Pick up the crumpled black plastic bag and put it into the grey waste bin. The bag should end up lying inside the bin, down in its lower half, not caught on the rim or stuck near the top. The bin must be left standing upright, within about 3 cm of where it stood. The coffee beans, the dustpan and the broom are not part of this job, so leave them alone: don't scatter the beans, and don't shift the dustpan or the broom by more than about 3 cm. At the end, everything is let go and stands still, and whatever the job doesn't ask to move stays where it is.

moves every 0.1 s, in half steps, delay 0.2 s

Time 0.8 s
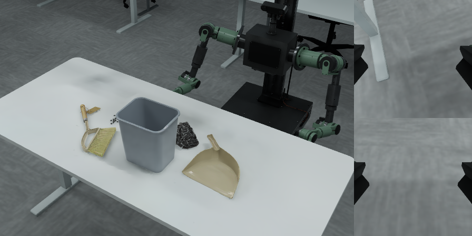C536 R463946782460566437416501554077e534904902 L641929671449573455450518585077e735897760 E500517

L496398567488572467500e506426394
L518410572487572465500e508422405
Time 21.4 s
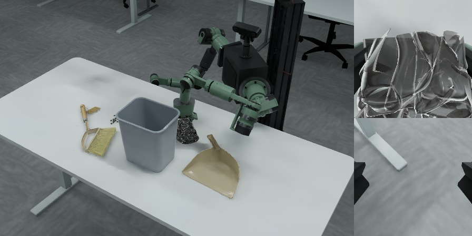C536 R404946864427566483478501598077e539904899 L508830685496593536599499513068e578757616 E541517

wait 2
L486474501501494504500e507494502
L450404500501476519500e523474511
L424318499506458535500e550454520
L429252498513450545500e571444525
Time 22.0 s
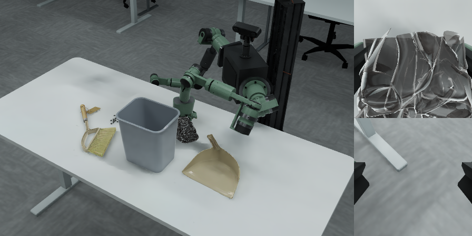C536 R404946864427566483478501598077e539904899 L503821685488592536598504521068e581754618 E541517

L459228498522450546500e579448526
L492256499524458542500e575460521
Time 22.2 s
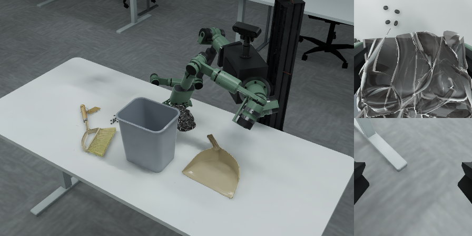C536 R404946864427566483478501598077e539904899 L495796685466587536590518541068e587749620 E541517

L509340498516476528500e552476513
L507436500506492511500e522490506
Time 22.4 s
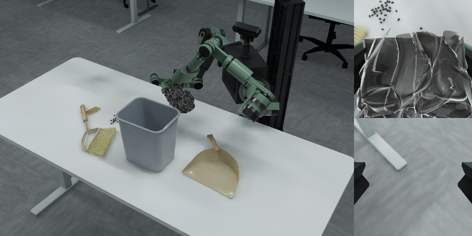C536 R404946864427566483478501598077e539904899 L493768684447576537578527557068e594745622 E541517

L502488499
hold
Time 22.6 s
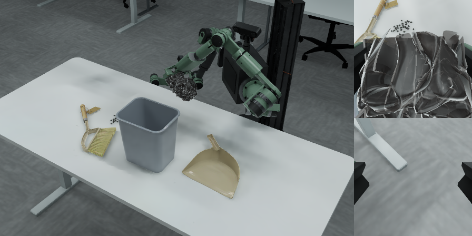C536 R404946864427566483478501598077e539904899 L494761684442573536574529560068e598744623 E541517

hold
hold
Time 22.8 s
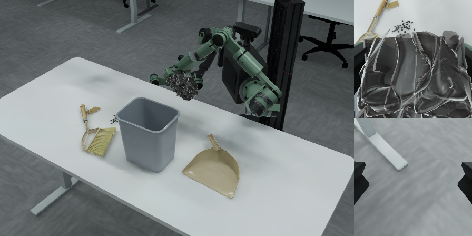C536 R404946864427566483478501598077e539904899 L494761684442573536574529560068e598743623 E541517

L476492478501492502500e494498502
L418472416500472507500e477492509
L365458344498450511500e459488518
L353458300495440514500e449486522
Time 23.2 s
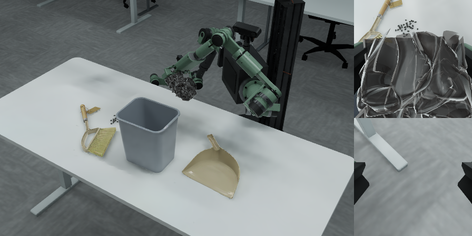C536 R404946864427566483478501598077e539904899 L487758676437571531568531567068e595743624 E541517

L383468308492446513500e454492519
L429482363493464508500e467496512
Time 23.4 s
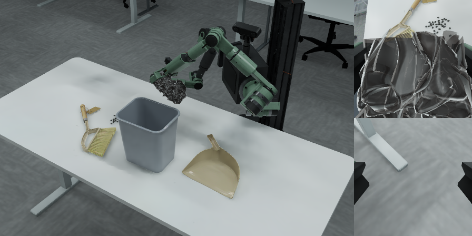C536 R404946864427566483478501598077e539904899 L471753655428568515549535580068e591741626 E541517

L476496448498488501500e485498506
L496500491
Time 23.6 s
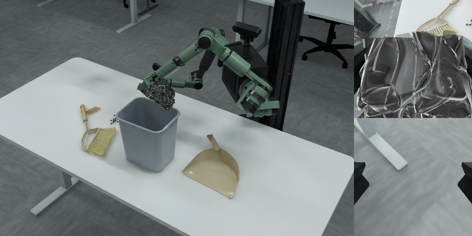C536 R404946864427566483478501598077e539904899 L462750639425566502535538585068e587741627 E541517

hold
hold
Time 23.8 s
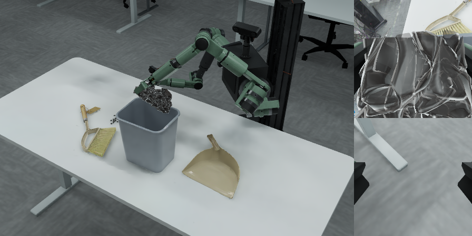C536 R404946864427566483478501598077e539904899 L461751638425566502535538586068e586741628 E541517

hold
L494522502499500496500e493502500
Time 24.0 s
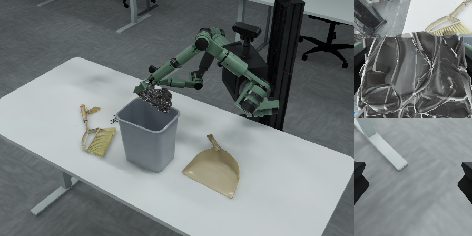C536 R404946864427566483478501598077e539904899 L461751638425566502535538586068e586741628 E541517

L476580505502504486500e472512496
L462650508507508472500e448526491
L461710511512510462500e429538488
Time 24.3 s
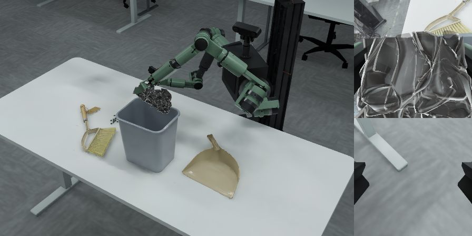C536 R404946864427566483478501598077e539904899 L460757639428569503538536585068e583742628 E541517

L472740513515510457500e424550484
L493746510518508457500e427558485
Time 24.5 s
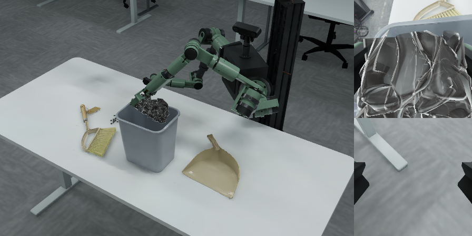C536 R404946864427566483478501598077e539904899 L455778640438578508545527585068e577746626 E541517

L509724508516506461500e438558483
L518674507515504469500e453548487
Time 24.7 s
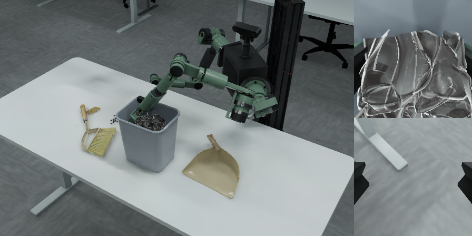C536 R404946864427566483478501598077e539904899 L454804641452586515552514584068e569751625 E541517

L515608504510502480500e471532491
L507542500504500492500e490512497
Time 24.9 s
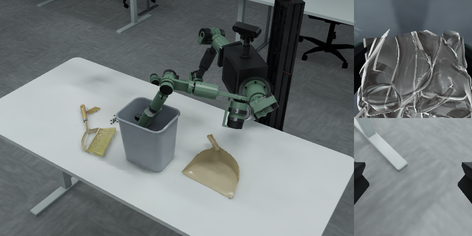C536 R404946864427566483478501598077e539904899 L456824643463591521555503584068e564756623 E541517

L503508500
hold
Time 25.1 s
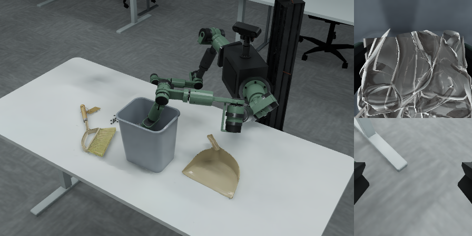C536 R404946864427566483478501598077e539904899 L457829642466591523555499584068e562758623 E541517

hold
hold
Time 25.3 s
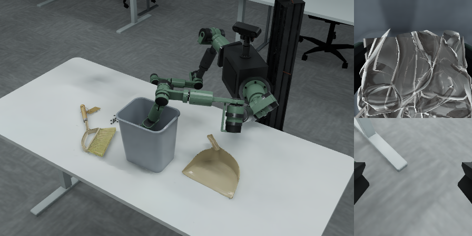C536 R404946864427566483478501598077e539904899 L457829642466591523555499584068e562758623 E541517

hold
L500504500
L497508500
L497510500
L500510500
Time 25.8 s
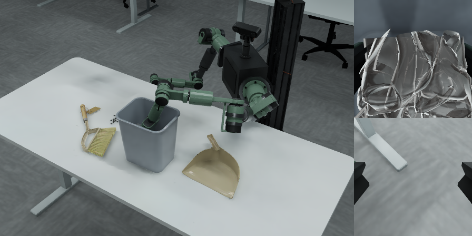C536 R404946864427566483478501598077e539904899 L456829643465591523555500584068e562758623 E541517

L500508500
L500508500
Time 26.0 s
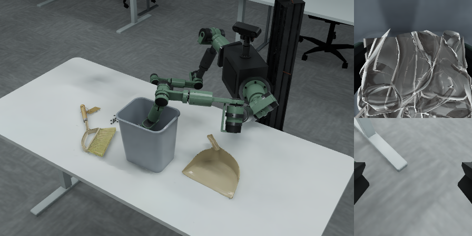C536 R404946864427566483478501598077e539904899 L456830643465591523555500584068e562758623 E541517

L500510500
L499510498
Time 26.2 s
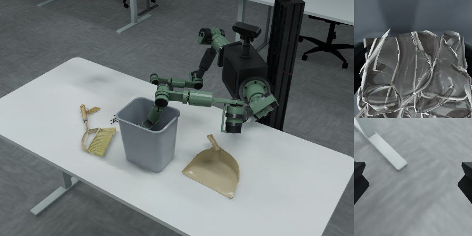C536 R404946864427566483478501598077e539904899 L456831643465591523555500584068e562759623 E541517

L499508498
L500508500
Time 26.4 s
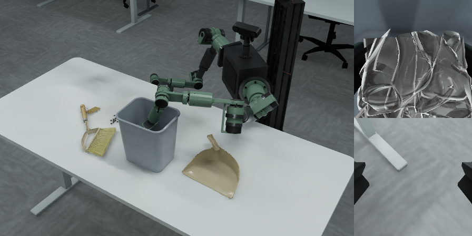C536 R404946864427566483478501598077e539904899 L456832643465591523555500584068e562759622 E541517

L498508501
L500506500
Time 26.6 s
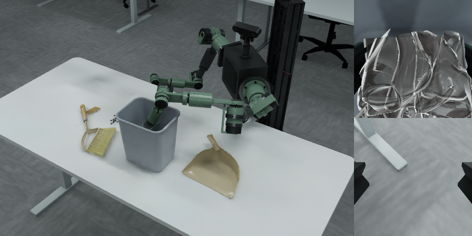C536 R404946864427566483478501598077e539904899 L456833643465591523555500584068e562759622 E541517

L500502500
hold
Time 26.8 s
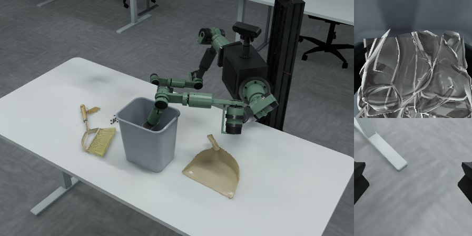C536 R404946864427566483478501598077e539904899 L456833643466591523555500584068e562760622 E541517

hold
hold
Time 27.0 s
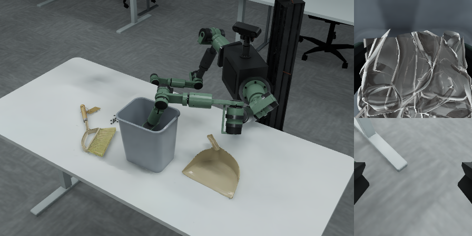C536 R404946864427566483478501598077e539904899 L456834643466591523555500584068e562760622 E541517

L500500500498500501514
L500500500498500501508
L500500500500500500507
hold
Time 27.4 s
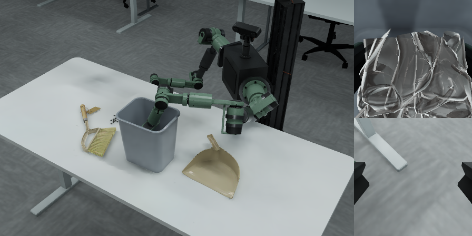C536 R404946864427566483478501598077e539904899 L456834643465591522555500584071e562760622 E541517

hold
hold
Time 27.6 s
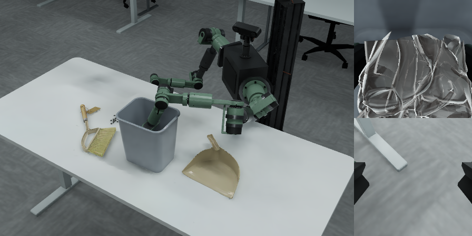C536 R404946864427566483478501598077e539904899 L456834643465591523555500584073e562760622 E541517

hold
hold
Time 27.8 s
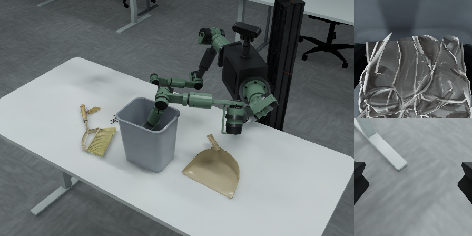C536 R404946864427566483478501598077e539904899 L456834643465591523555500584073e562760622 E541517

hold
hold
